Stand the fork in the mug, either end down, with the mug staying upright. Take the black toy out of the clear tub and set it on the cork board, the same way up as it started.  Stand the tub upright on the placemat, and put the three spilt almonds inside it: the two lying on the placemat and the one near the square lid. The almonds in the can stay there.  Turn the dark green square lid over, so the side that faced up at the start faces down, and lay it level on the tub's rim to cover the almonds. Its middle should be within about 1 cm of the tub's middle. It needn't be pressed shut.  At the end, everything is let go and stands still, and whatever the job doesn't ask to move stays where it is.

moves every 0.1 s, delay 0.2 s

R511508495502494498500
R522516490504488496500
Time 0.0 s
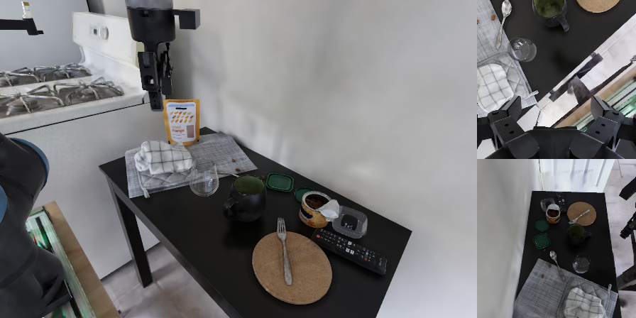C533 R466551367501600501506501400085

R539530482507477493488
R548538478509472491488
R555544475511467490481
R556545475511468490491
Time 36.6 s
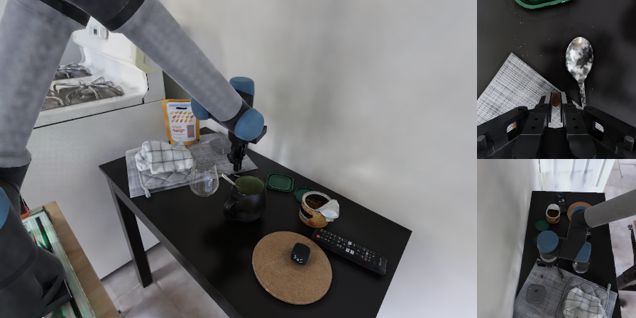C533 R506629427499600500456499410010

R483469536500519499490
R474480555500524499490
R470488561500526500490
R468495564500526500490
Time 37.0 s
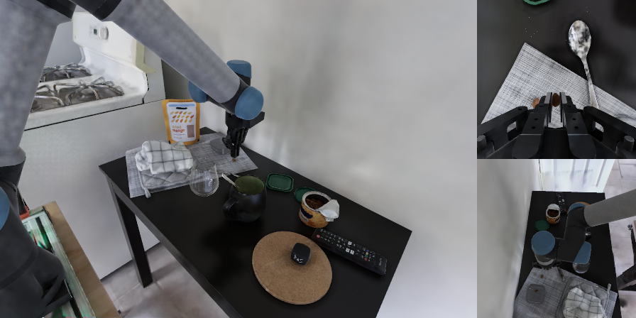C533 R501617438500600500438500421010

R469496562500526500490
R475504550500521500490
R480512539500518501490
R489527520499511501490
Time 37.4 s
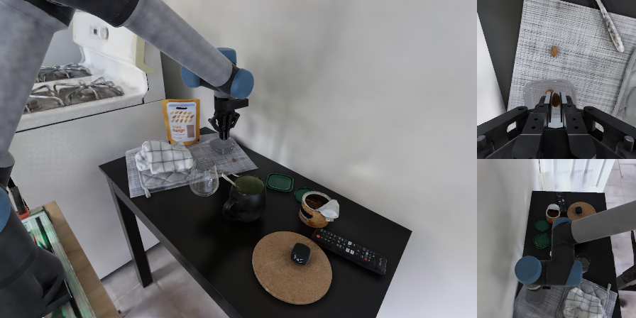C533 R490614461501600500416501445010

R495535509499507501490
R499533501
R499525500
R499514499500500500516
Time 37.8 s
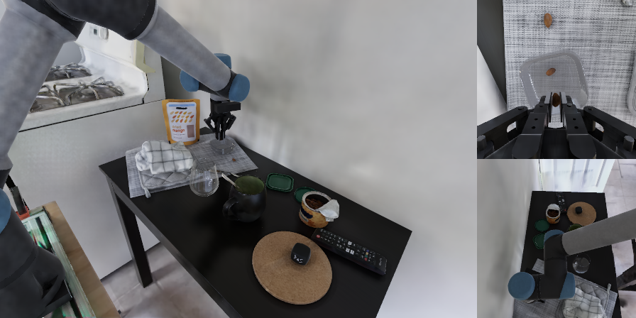C533 R488624466500600500411500455010

R498509498499500500516
R498505498499500500516
R499504498499500500506
R499505499
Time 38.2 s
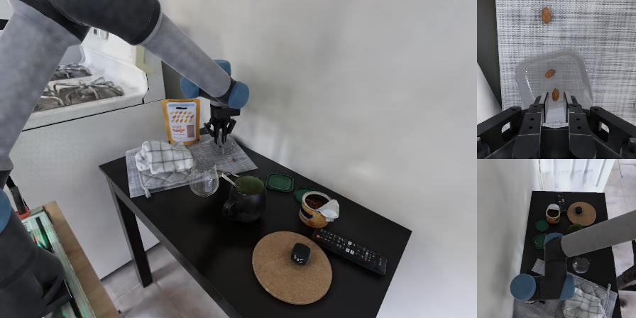C533 R488626466500600500411500455026

R499504499
R500503499
R500502499
hold
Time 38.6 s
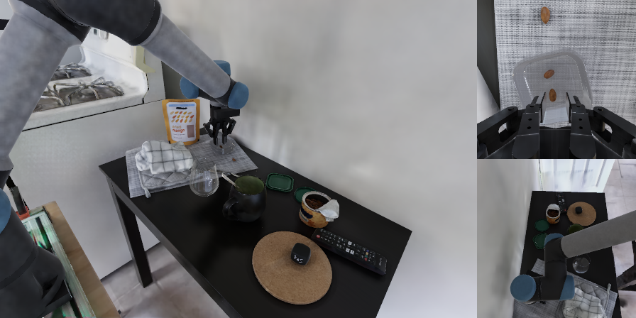C533 R488627466500600500411500455026

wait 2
R500490499
R501478498
R508472489
R515472481
R524485466
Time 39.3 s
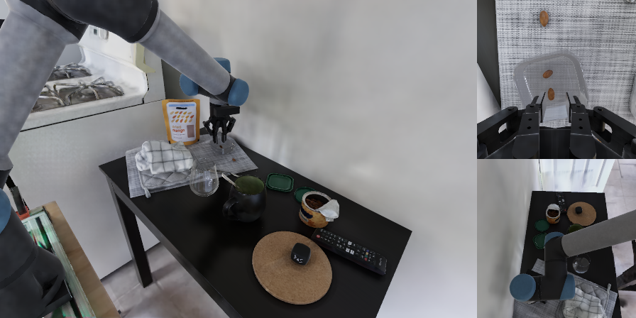C533 R488622465500600499411500455026

R529496457
R530504456
R528503462
R520501473
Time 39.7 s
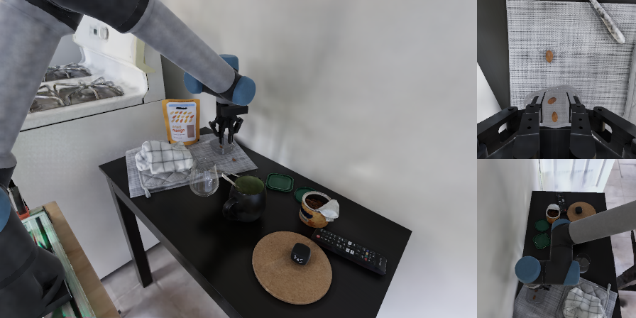C533 R498621449500600499411499455026

R515500480
R508497491
R505496496
R502496500
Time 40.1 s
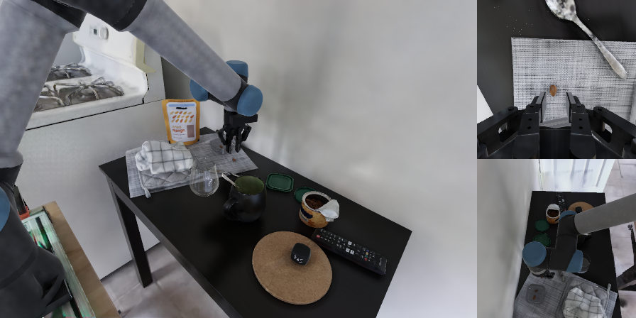C533 R502622443500600499411499455026

R502496500
R502496500
R501497500
hold
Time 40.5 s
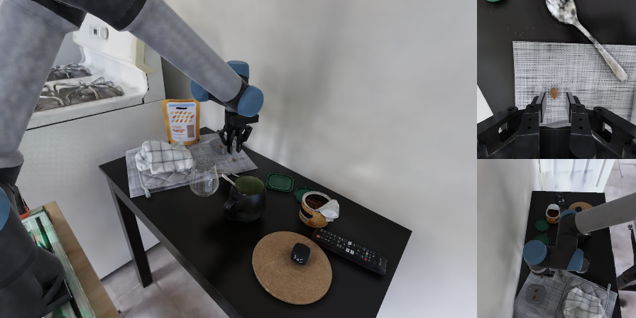C533 R503621443500600500411500455026

hold
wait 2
R500510503
R499520506500501501500
R499525506
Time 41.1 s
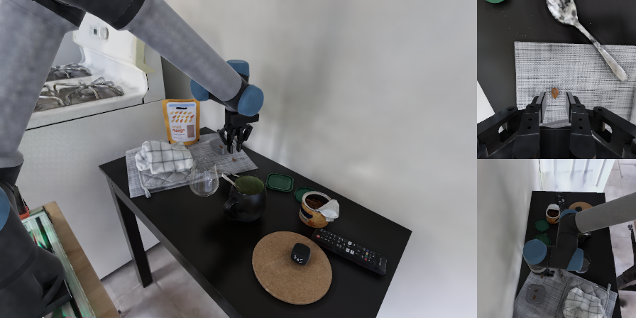C533 R503621443500600500411500455026

R499522504
R499518502
R498517501
R498511500
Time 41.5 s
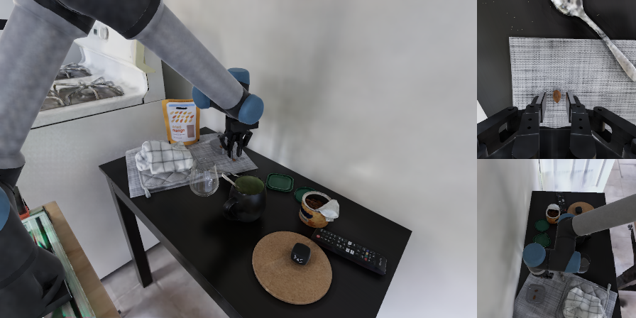C533 R503629444500600500410500456026

R498507500
R498504501500499500493
R498503501500499500493
R498503500500500500489
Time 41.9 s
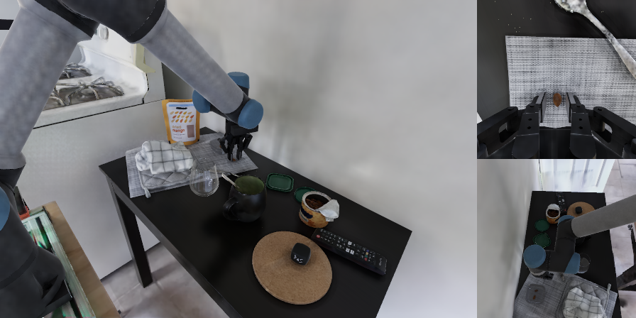C533 R503630444500600500410500455025

R498502500499500501495
R498502500500500501482
R499500501500500500486
R500500500500500500488
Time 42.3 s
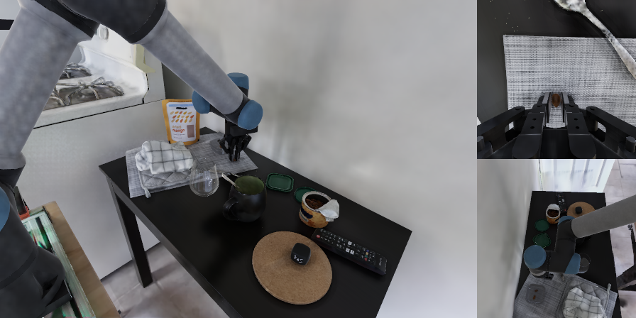C533 R503631444499600500411499455012

R500499500500500500490
R500499500500500500490
R500499500500500500490
hold
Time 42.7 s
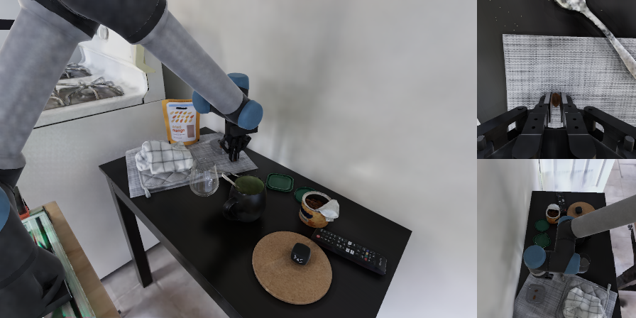C533 R503631444499600500411500455010

hold
R500485500
R500472500500498500490
R494458510500496500490
R488454519500494499490
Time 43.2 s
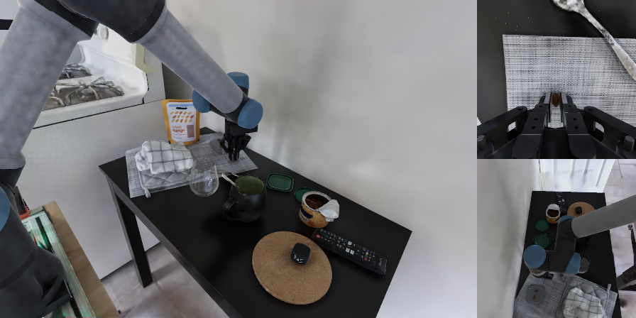C533 R502626444499600500411499454010

R477465536500493499490
R470480544500492499490
R471500542501493500490
R478512531500495500490
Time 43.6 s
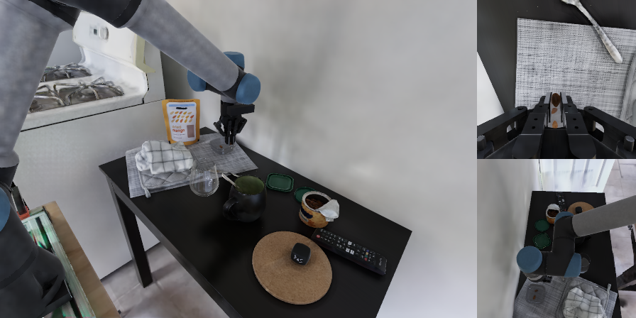C533 R495616454499600499415499447010

R489525515
R496530507
R500526501
R501519501
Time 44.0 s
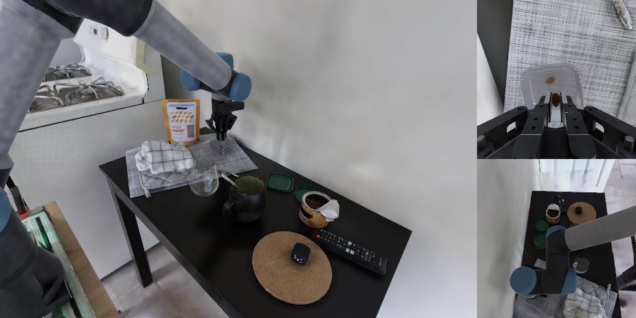C533 R489622462499600499417499444010

R500509500500499500516
R500505500500499500516
R500501500500500500516
R500501500500500500505
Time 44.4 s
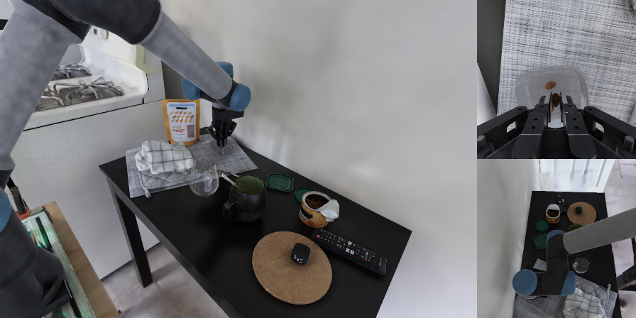C533 R490627462500600499418499443024

hold
hold
hold
hold
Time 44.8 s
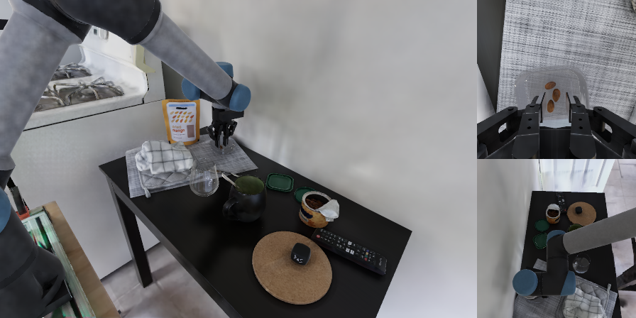C533 R490627462500600499418499443026

R501486498500499500500
R502472497500497500500
R515467483500491500500
R527473471501487500500
R541486455501483499500
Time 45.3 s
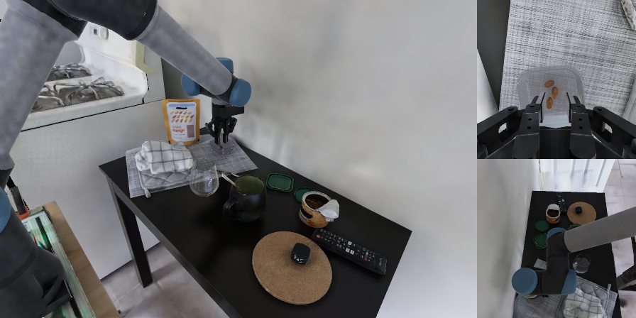C533 R492620459499600499422499437026

R546495449501483499500
R550501444500482499500
R550500443500482500500
R549500443500482500500
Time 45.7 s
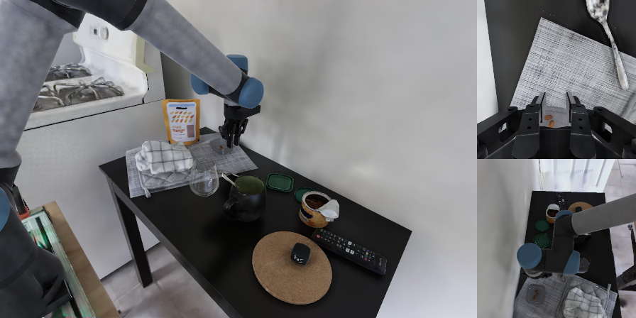C533 R508619440500600499438499422026

R550501443501482500500
R549501444501482499500
R549501444501481499500
R544500449500483499500
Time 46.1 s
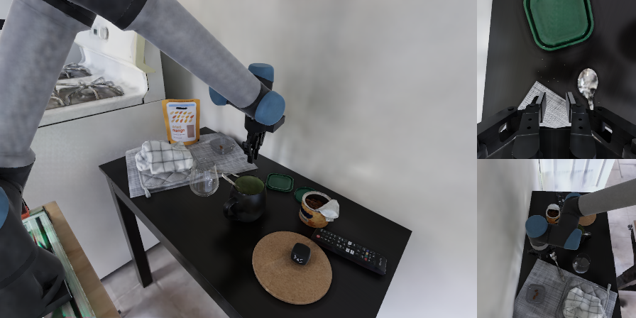C533 R526620420499600500458499409026

R541501453500485500500
R529501467500490500500
R521501476500493500500
R510499490
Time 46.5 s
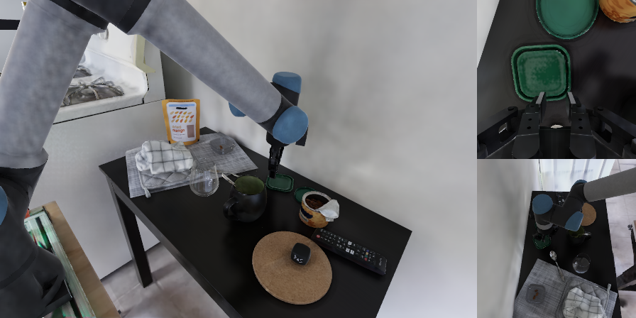C533 R538621405500600500475500403026

R506499495
R502499499
hold
hold
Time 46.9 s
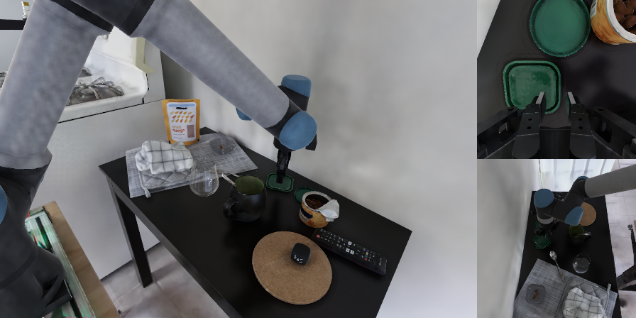C533 R540621403500600500476500403026

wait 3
R501510500
R501520500
R500524500
R499521500
R499516500
R499515500
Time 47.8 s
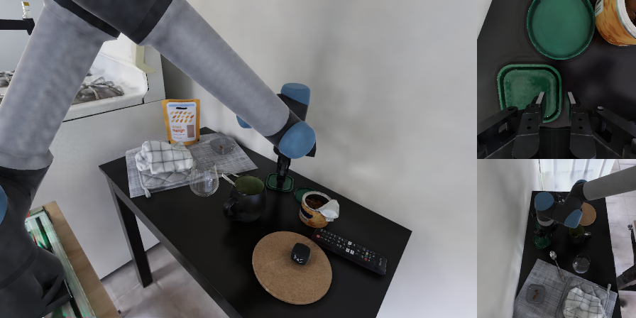C533 R541628403500600500476500403026

R498509499
R498505499
R498501499500500500491
R499500500500500500491
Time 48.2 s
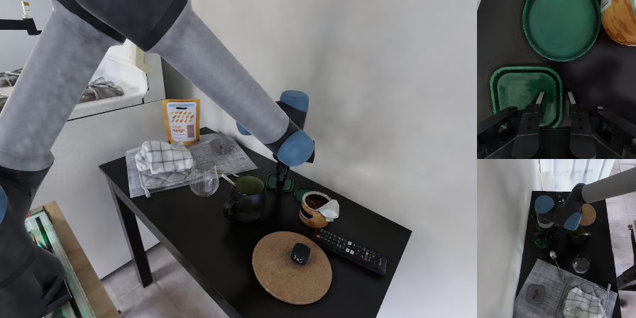C533 R541631403500600500476500403026

R499500500500500500475
R498499500500500500482
R499499500500500500485
R499499500500500500488
